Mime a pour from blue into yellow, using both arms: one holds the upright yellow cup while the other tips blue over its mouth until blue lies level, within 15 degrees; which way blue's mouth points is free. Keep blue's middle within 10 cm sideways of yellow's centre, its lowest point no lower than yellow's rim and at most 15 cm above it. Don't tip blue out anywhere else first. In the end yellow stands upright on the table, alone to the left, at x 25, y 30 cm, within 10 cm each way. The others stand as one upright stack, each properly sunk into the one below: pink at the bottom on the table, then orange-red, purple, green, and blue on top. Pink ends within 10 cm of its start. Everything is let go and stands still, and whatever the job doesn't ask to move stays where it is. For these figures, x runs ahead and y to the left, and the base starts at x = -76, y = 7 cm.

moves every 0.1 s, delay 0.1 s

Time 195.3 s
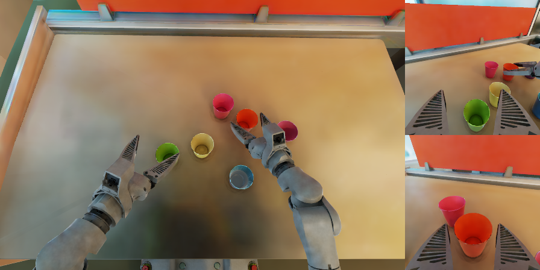C569 R543683336474549583595500530105e562638182 L472656301533551580592500461119e420634158 E500536

hold
R500499500500500500465
R500499500500500500465
R500499500500500500485
R500499500500500500488
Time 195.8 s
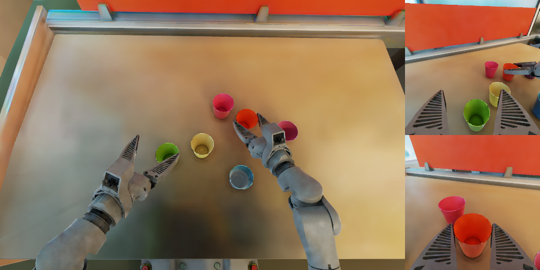C569 R543683337474549583595500530082e562638182 L472656301533551580592500461119e420634158 E500536

R500486500500500500488
R500473500500500500488
R500457501
R500448502
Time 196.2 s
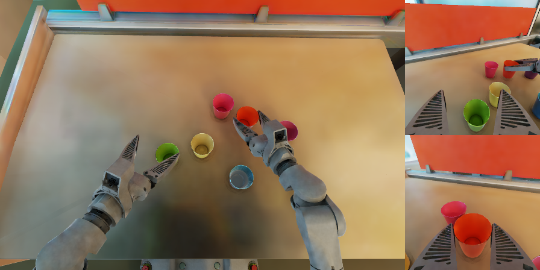C569 R543675336474549583595499530082e562637183 L472656301533551580592500461119e420634158 E500536

R486451513500499501490
R472459522500497501490
R462463527500496501490
R463466529500496501490
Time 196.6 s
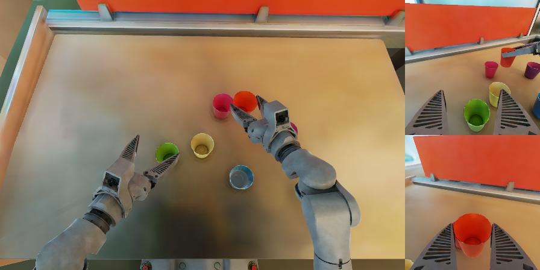C569 R535658342472550582595499533082e561634193 L472656301533551580592500461119e420634158 E500536

R467470526500496500490
R473473523
R486485513
R496494504
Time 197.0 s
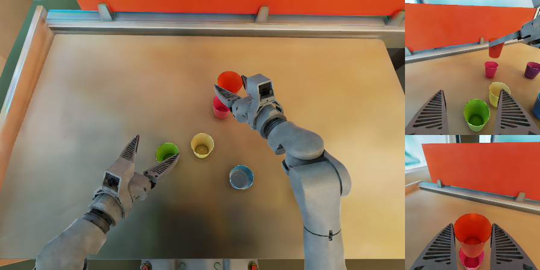C569 R523647352468549581593499537082e556628205 L472656301533551580592500461119e420634158 E500536

hold
R501502500
R501502500
R500502499
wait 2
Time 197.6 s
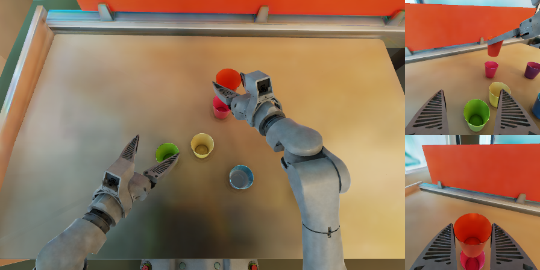C569 R522646352468550581593500537082e555627206 L472656301533551580592500461119e420634158 E500536

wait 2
R500506500
R500512500
R500516500
R500516499
R500516499
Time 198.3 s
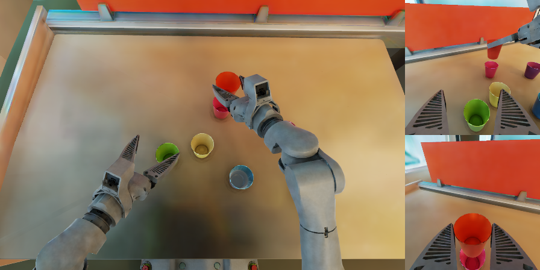C569 R522651352469550581593500536082e555628205 L472656301533551580592500461119e420634158 E500536

R500516500
R501514500
R501514499
R500515500
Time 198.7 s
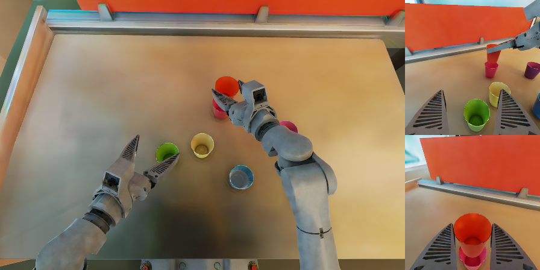C569 R523657352469550581593500536082e555629203 L472656301533551580592500461119e420634158 E500536

R500516500
R500515500
R500515499
R500514499
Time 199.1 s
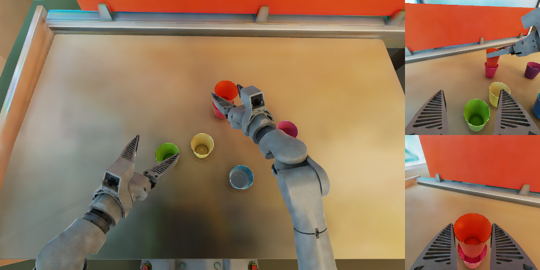C569 R523663352469550581593500536082e555630201 L472656301533551580592500461119e420634158 E500536

R500513500
R500509500
R500508500
R499508500
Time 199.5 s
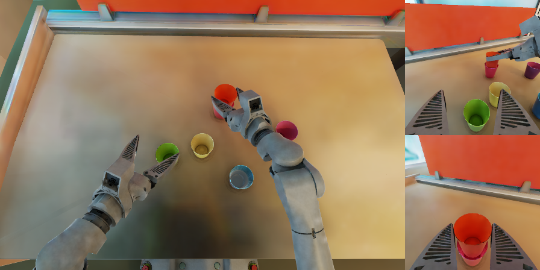C569 R523667352469550581593500536082e555631200 L472656301533551580592500461119e420634158 E500536

R499509500
R499508500
R500507500
R499507500
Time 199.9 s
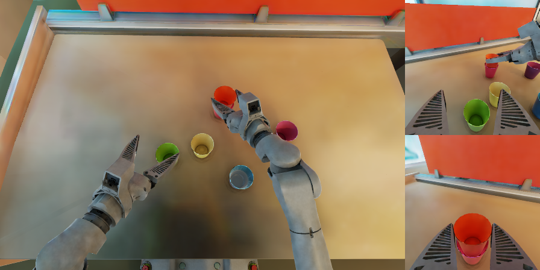C569 R523670352469550581593500536082e555631200 L472656301533551580592500461119e420634158 E500536

R499506500
R499505500
R500505500
R500505499
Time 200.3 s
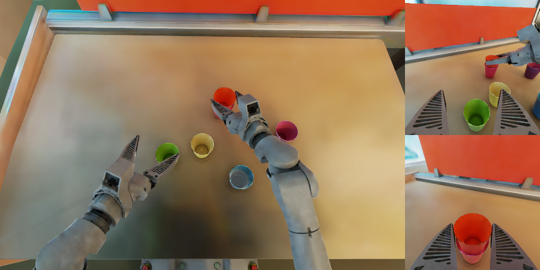C569 R523673352469550581593500536082e555631200 L472656301533551580592500461119e420634158 E500536

R499504499
R499503500
R499503500
R500503500
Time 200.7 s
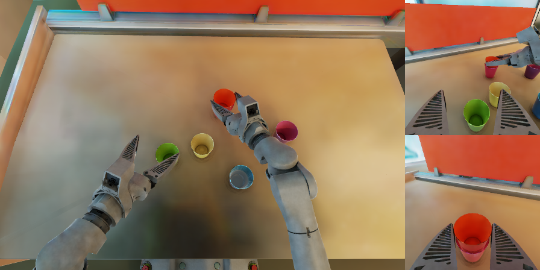C569 R523674352469550581593500536082e555631199 L472656301533551580592500461119e420634158 E500536

R500503500
R500503500
R499503500
R499503500
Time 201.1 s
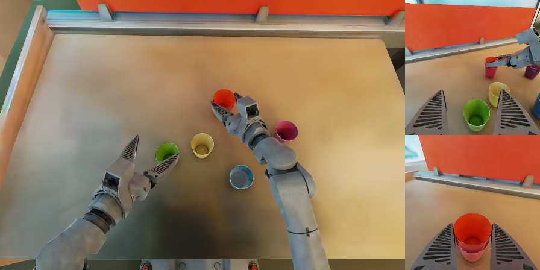C569 R523675352469550581593500536082e555631199 L472656301533551580592500461119e420634158 E500536

R499503500
R500503500
R500502500
R499502500
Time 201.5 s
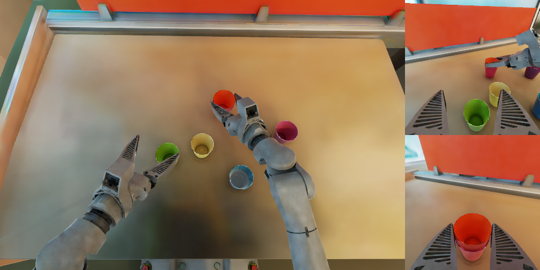C569 R523676352469550581593500536082e555631199 L472656301533551580592500461119e420634158 E500536

R499502500
hold
hold
hold
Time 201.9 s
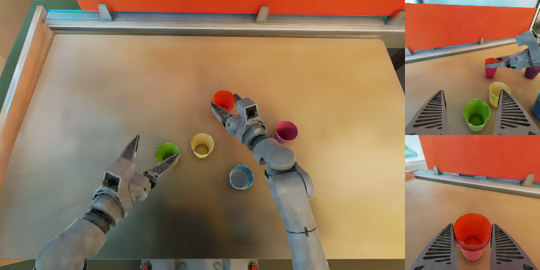C569 R523677352469550581593500536082e555631199 L472656301533551580592500461119e420634158 E500536

hold
hold
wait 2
R500500500499499500523
R500499500499499500523
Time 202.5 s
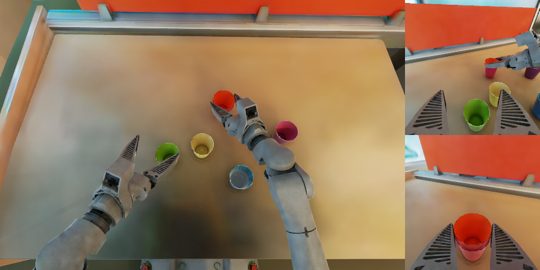C569 R522677352468550581593500537088e555631199 L472656301533551580592500461119e420634158 E500536

R505481498500500500515
R509464495
R524462486500503501500
R536468478499504501500
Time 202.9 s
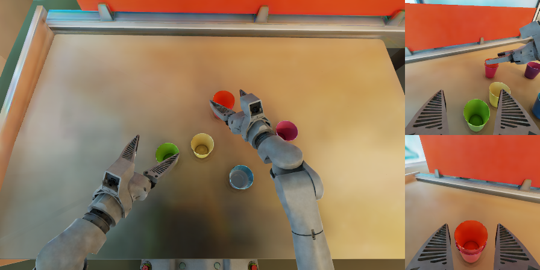C569 R526668350469550581593499536102e557631199 L472656301533551580592500461119e420634158 E500536

R522485483
R506497493
R499501498
hold
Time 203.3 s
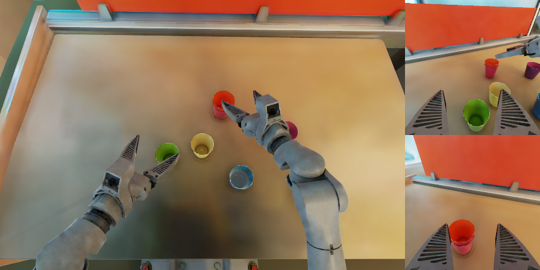C569 R533662346471550582594499533102e560633196 L472656301533551580592500461119e420634158 E500536

hold
hold
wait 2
R513503495500502501500e501503492
R545511481500507502500e506510474
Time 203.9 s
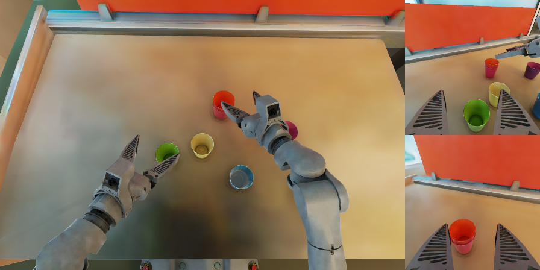C569 R534662345471550582594500533102e560634194 L472656301533551580592500461119e420634158 E500536

R579522461500513502500e511516452
R599526446500515499500e515516439
R592523441500513497500e514511440
R561515455499508497500e509505457
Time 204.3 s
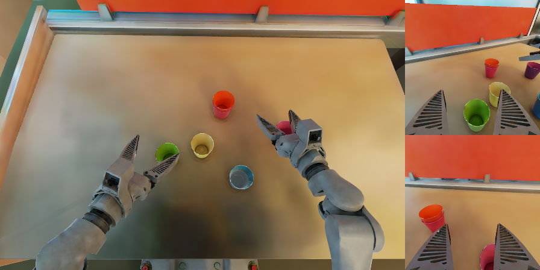C569 R568668331486549586599502515102e564638179 L472656301533551580592500461119e420634158 E500536

R523509478499503498500e504502480
R504503494
hold
hold
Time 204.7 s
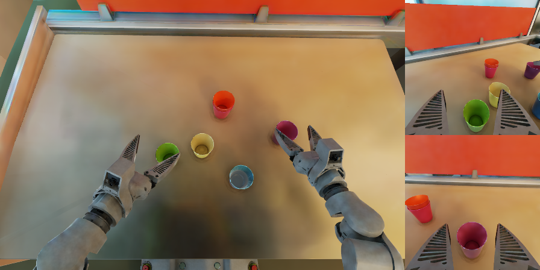C569 R579671322491550586599500510102e566639170 L473656302534551580592500461119e420634159 E500536

hold
hold
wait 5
R500505502
R500510503
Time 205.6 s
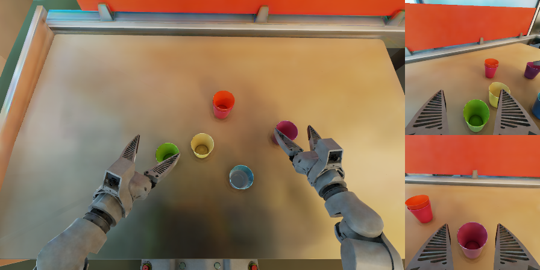C569 R578671322491550586599500510102e566639169 L473656302534551580592500461119e420634159 E500536

R500512503
R500510503
R500509503
R500508503
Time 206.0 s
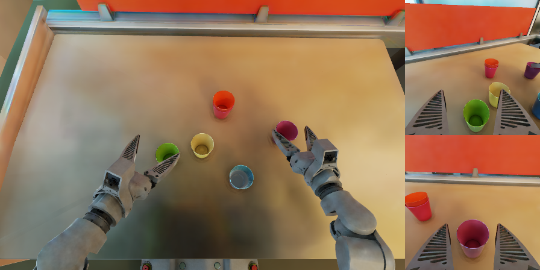C569 R578675323491550586599500510102e566639169 L473656302534551580592500461119e420634159 E500536

R500506503
R500505503
R500505503
R501505503
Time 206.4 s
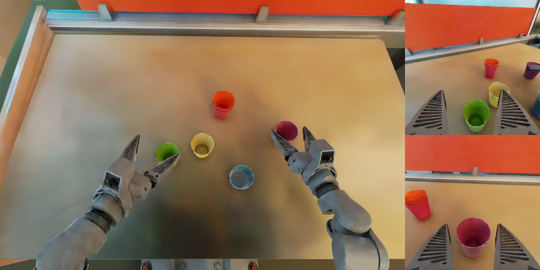C569 R578677324491550586599500510103e565639170 L473656302534551580592500461119e420634159 E500536

R501504503
R500504502
R500504502
R501504502
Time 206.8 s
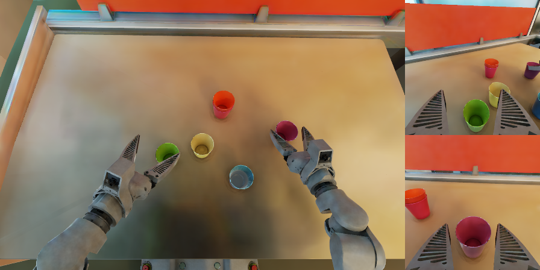C569 R578680325491550586599500510103e565639170 L473656302534551580592500461119e420634159 E500536

R501503502
R500502502
R500502502
R501503502
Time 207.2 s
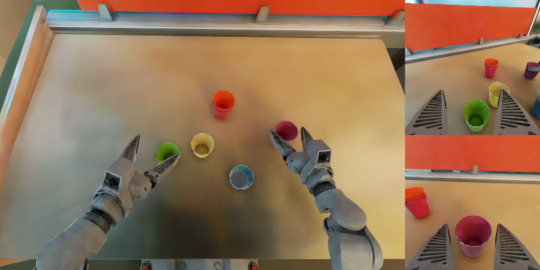C569 R578681325491550586599500510103e565639170 L473656302534551580592500461119e420634159 E500536

R501503502
R500502502
R500502502
R501502502
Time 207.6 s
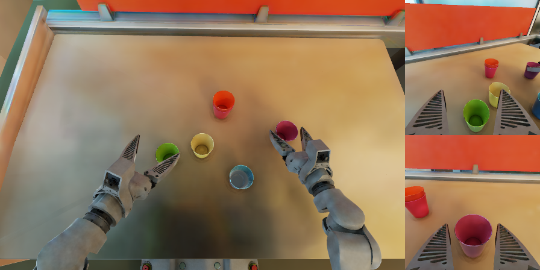C569 R578682325491550586599500510103e565639170 L473656302534551580592500461119e420634159 E500536

R501503502
R500503502
R500502502
hold
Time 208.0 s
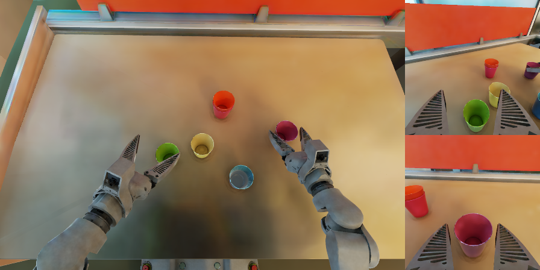C569 R578683326491550586599500510103e565639171 L473656302534551580592500461119e420634159 E500536

hold
hold
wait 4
R500500500500500500467
R500500500500500500467
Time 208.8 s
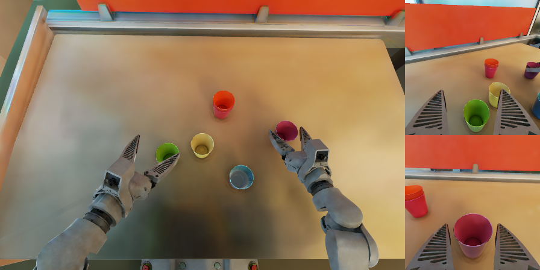C569 R578683326491550586599500510093e565639171 L473656302534551580592500461119e420634159 E500536

R500499500500500500486
R500499500500500500487
R494488503500498500487
R488477506500497500487
R473468513501493500490
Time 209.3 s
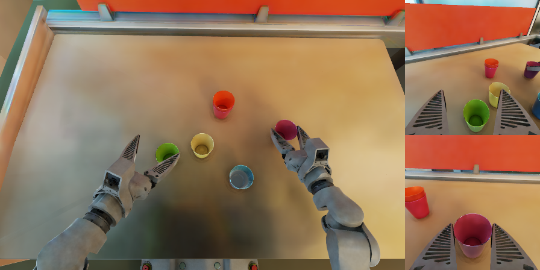C569 R576679327490550586599499512083e565639174 L473656302534551580592500461119e420634159 E500536

R460466518500490500490
R457464521500490500490
R458463522501490500490
R458463522501490501490
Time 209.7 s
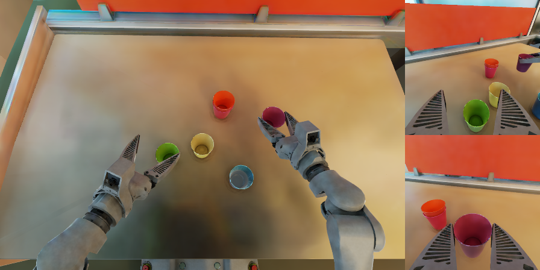C569 R560668334479550584597499525083e567637182 L473656302534551580592500461119e420634159 E500536

R458464522500490501490
R456464522500490501490
R456464522500490501490
R456464522500490501490
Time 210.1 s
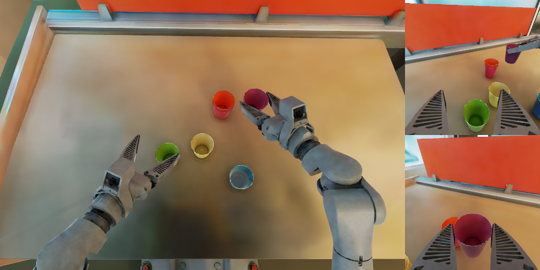C569 R542654342467550580592499538083e567633196 L473656302534551580592500461119e420634159 E500536

R457463522500489500490
R462467519500491500490
R468470517500493501490
R480483508500495501490
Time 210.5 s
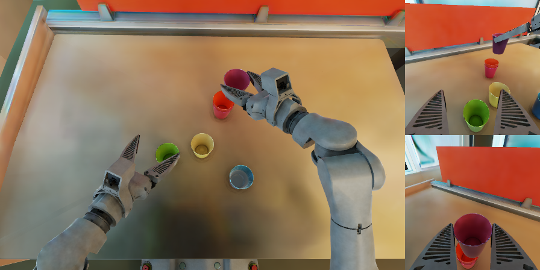C569 R526642350457550575586498550083e567626209 L473656302534551580592500461119e420634159 E500536

R493493502
R498499499
R497499499
R497499498
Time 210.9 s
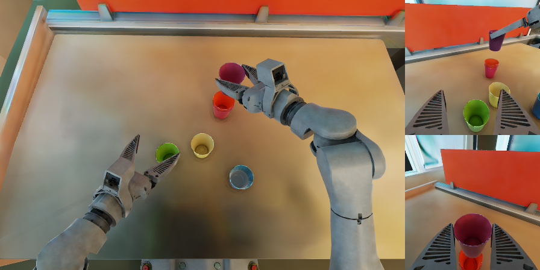C569 R523639352455550574585498552083e566623213 L473656302534551580592500461119e420634159 E500536

R497500498
R498500499
hold
hold
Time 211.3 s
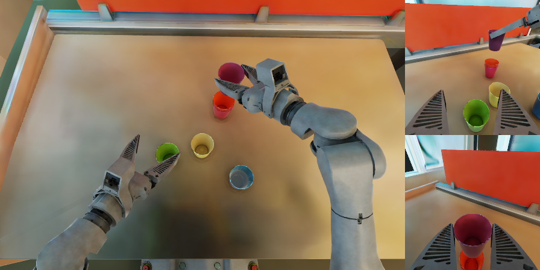C569 R523639352455550574585499553083e566623213 L473656302534551580592500461119e420634159 E500536

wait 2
R500506500 L501505500500500500487
R499512500 L503510500500500500487
R500516499 L504513499500500501495
R500517499500501501490 L503513499
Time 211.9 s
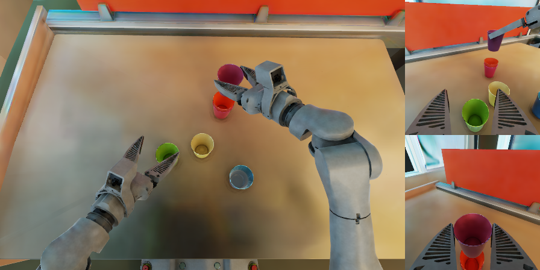C569 R522641352454549574585499553083e566624212 L474659302534550579592500461105e420634158 E500536

R500517500 L503513500
R501516500 L503513500
R503515501 L503513500
R503512501 L502510500
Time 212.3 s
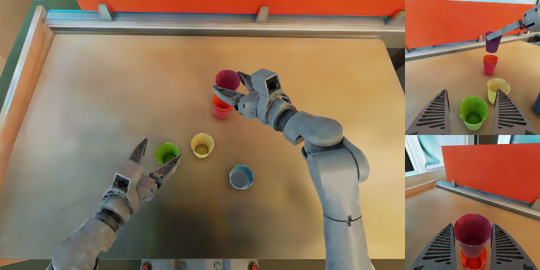C569 R521648351454549574585500553083e566625210 L475663302534551579592501461105e421634157 E500536

R503512500 L501510500
R503514500 L500511501
R503516501 L500512501
R503516501 L500512501
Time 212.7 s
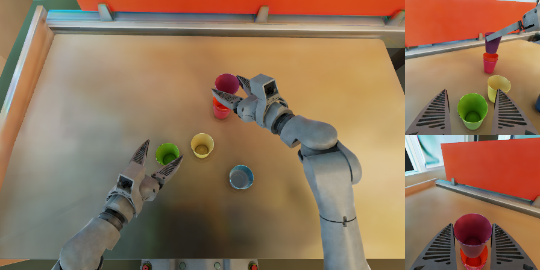C569 R522653352453549574585500553083e565627208 L476668302533551579592501461105e422634156 E500536

R503517500 L501513501
R502517500 L501513501
R502516500 L500512500
R503513501 L500510500
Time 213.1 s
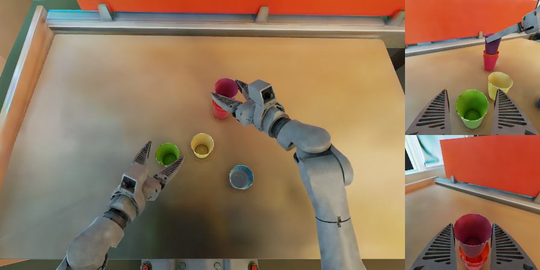C569 R521658351453549574585501553083e565628207 L476672302533551579592501461105e422634155 E500536

R503512501 L500509500
R503512500 L500509501
R502512500 L500509501
R502511500 L500508501
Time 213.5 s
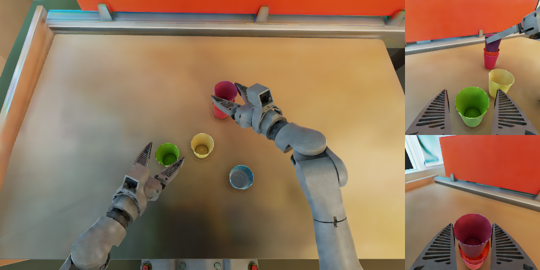C569 R521663351453549574585501553083e564628206 L477676303533551579592501461105e422634155 E500536

R502510501 L500506501
R503509501 L500506500
R503508500 L500505500
R502508500 L500505500
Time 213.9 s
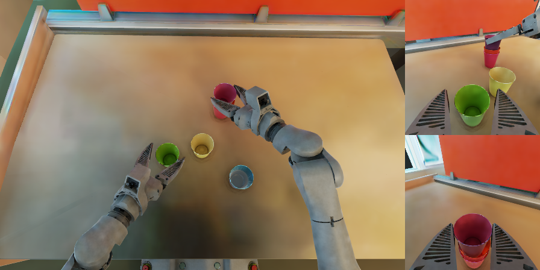C569 R521666352453549574585501553083e564628205 L477678303533551579592501461105e422634155 E500536

R502508500 L500505500
R503507501 L500505500
R503506501 L500504500
R502505500 L500504500
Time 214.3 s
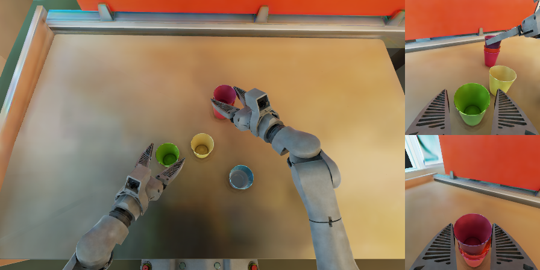C569 R522668352453549574585501553083e564629205 L477679303533551579592501461105e423634155 E500536

R502504500 L500504500
R502505500 L500503500
R502505501 L500503500
R502505501 L500503500
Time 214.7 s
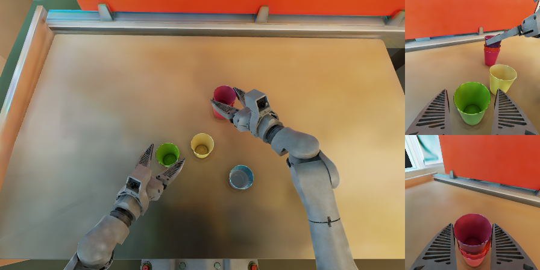C569 R521669351453549574585501553083e564629205 L477681303533551579592501461105e423634155 E500536

R502504501 L500503500
R502503501 L500502501
R503504500 L500502501
R503504500 L500502501
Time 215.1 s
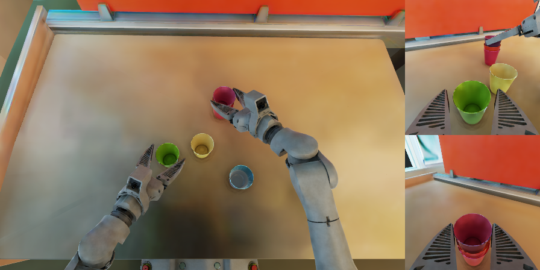C569 R521670352453549574585501553083e564629204 L477682303533551579592500461105e423634155 E500536

R503505500
R503504501 L500501501
R502504501 L500502501
R502504501 L500502501
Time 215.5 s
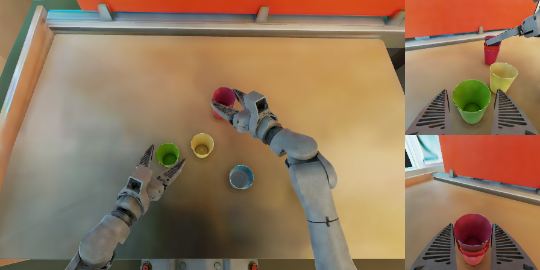C569 R522671351453549574585501553083e564629204 L477682303533551579592500461105e423634155 E500536

R502503501
R502502501
R502501501
R502501501
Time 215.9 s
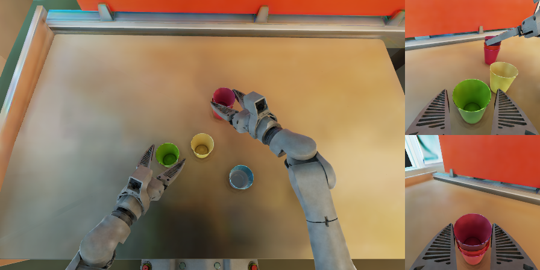C569 R521672351453549574585501553083e564629204 L477683303533551579592501461105e423634155 E500536

R502501501
hold
hold
hold
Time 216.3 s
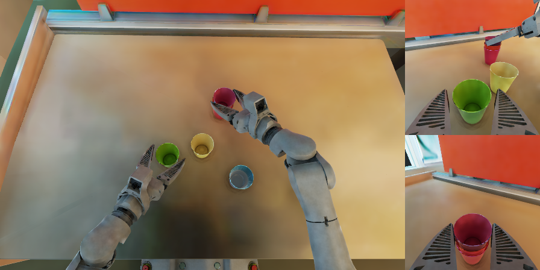C569 R522672352454549574585500553083e563629204 L477683303533551579592501461105e423634155 E500536

hold
R501499500500500500521
R500499500500500500521
R502487492500500500515
R504475484
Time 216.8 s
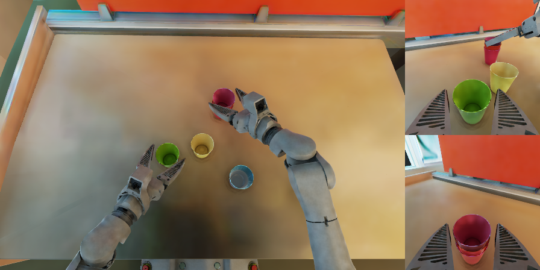C569 R522671351454549574585500553101e564629203 L477683304533551580592501461105e423634155 E500536

R509474472
R510477463499501501500
R505489474
R501499489
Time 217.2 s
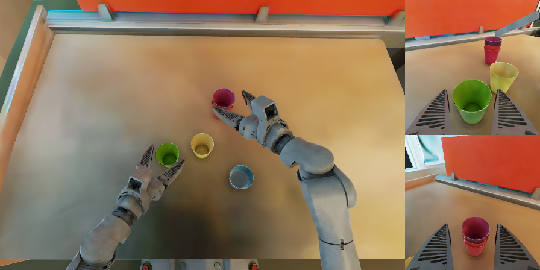C569 R525661342455549575585499552102e567632197 L477683304533551580592501461105e423634155 E500536

R500501497
hold
hold
R502502495e501502495
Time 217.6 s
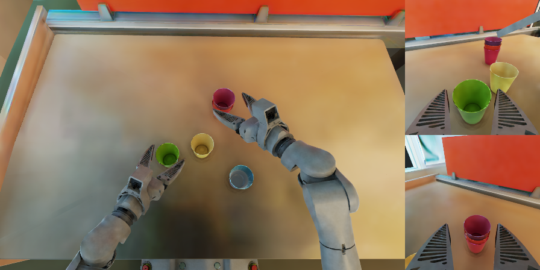C569 R525661340455549575585499552102e567633195 L477683304533551580592501461105e423634155 E500536

R507508484e504506484
R511515468500499502500e509511468
R515520454e513513452
R517523440499498502500e515512441
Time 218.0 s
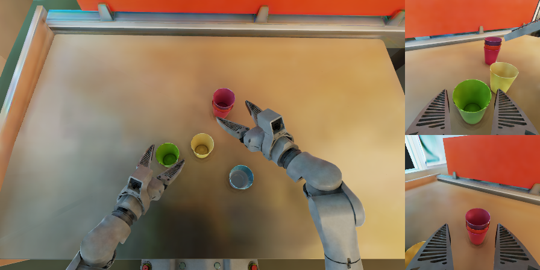C569 R528664332454548575585501552102e570636186 L477683304533551580592501461105e423634155 E500536

R517522431499497501500e517507433
R514518426499496500500e518502429
R510513424499495499500e518495430
R505508428499494498500e516490435
